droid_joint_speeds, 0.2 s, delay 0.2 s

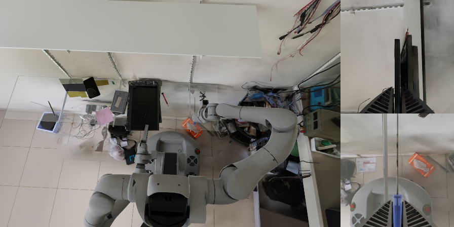R joints 39 -52 -144 -120 148 -10 -37, 424 -154 26, 16 17 -97, -1 -99 -17, 13. L joints 113 24 30 -100 73 31 44, 352 167 39, 100 -6 0, 1 5 -100, 10. Camera 35 -5 1269, 32 2 -95, 5 -100 0

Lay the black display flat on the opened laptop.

[-0.01, 0.01, 0.00, 0.00, 0.00, 0.01, 0.00, 1.00, -0.03, -0.03, 0.00, 0.09, 0.00, -0.03, 0.04, 1.00]
